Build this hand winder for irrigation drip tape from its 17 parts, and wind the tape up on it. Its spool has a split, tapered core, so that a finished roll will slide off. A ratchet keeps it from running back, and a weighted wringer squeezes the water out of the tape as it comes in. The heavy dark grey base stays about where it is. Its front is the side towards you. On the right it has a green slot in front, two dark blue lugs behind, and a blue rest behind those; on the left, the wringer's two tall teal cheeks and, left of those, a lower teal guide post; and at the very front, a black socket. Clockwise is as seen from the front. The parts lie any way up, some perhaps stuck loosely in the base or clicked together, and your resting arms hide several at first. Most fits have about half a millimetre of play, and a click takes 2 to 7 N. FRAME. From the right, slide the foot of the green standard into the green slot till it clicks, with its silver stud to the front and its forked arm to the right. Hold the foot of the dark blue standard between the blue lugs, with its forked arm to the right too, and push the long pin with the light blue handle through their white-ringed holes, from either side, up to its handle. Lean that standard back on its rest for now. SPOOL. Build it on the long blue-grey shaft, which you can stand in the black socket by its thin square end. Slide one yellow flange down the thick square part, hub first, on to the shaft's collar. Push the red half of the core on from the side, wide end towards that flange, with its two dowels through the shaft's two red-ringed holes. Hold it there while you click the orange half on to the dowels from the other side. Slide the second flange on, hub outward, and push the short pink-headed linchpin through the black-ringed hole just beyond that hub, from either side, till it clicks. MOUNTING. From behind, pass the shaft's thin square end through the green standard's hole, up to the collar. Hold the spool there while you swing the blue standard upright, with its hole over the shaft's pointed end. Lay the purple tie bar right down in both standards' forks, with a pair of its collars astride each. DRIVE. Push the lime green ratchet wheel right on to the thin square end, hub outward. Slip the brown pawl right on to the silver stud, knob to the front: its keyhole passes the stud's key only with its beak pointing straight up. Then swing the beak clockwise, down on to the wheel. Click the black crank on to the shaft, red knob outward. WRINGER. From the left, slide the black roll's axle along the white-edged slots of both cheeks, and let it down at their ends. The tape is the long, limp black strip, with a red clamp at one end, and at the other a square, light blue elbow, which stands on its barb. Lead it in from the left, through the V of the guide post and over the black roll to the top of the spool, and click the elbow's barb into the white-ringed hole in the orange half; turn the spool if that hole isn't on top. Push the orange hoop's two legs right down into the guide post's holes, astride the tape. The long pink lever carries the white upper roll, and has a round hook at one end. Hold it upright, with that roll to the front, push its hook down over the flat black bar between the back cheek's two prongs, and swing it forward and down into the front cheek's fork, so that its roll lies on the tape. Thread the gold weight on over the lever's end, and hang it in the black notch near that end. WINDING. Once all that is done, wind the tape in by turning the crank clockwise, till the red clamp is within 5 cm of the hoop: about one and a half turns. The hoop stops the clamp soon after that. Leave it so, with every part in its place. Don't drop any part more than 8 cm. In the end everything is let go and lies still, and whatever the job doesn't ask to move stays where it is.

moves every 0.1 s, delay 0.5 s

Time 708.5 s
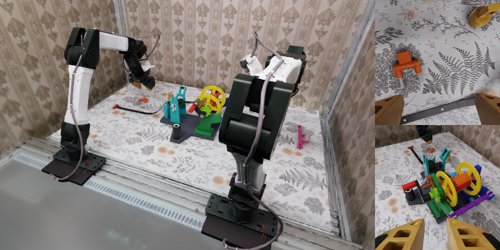C535 R542589417444544570578501562021 L449628504523594523585492448071

L486515515501492506500
L486514515501493506500
L487512514501494506500
L487513512500494506500
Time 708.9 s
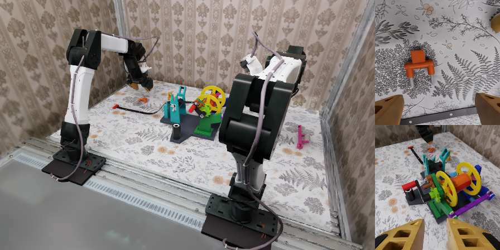C535 R542589417444544570578501562021 L446631508518595524590494456071

L488514511500495505500
L488512511500495505500
L488510511501495505500
L489510510501495505500
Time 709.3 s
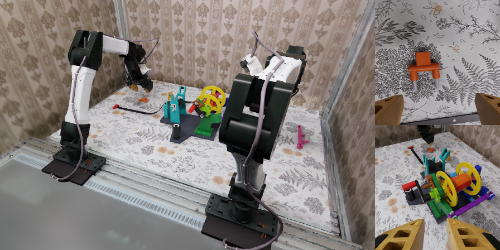C535 R542589417444544570578501562021 L445634509517596524591495459071

L490509510501496505500
L489509509500496505500
L489509509500496505500
L491507508500496505500
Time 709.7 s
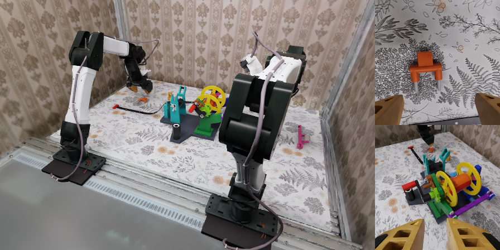C535 R542589417444544570578501562021 L444635510516596524592495460071

L493503505501497504500
L497499503
L499498501
hold
